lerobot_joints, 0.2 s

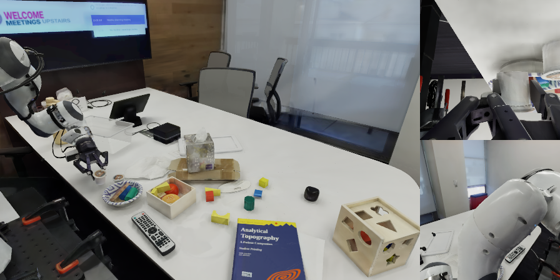R joints 61 75 -19 -67 -6 94 150, 426 311 71, -15 -78 -61, 98 -19 0, 39. Camera 35 -599 642, 69 58 -43, 64 -77 -1
{"j1.pos": 61.2, "j2.pos": 75.4, "j3.pos": -19.4, "j4.pos": -67.2, "j5.pos": -6.1, "j6.pos": 93.5, "j7.pos": 150.3, "grip.pos": 44}

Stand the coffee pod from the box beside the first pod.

{"j1.pos": 60.7, "j2.pos": 79.0, "j3.pos": -19.2, "j4.pos": -63.2, "j5.pos": -5.5, "j6.pos": 93.1, "j7.pos": 150.7, "grip.pos": 0}
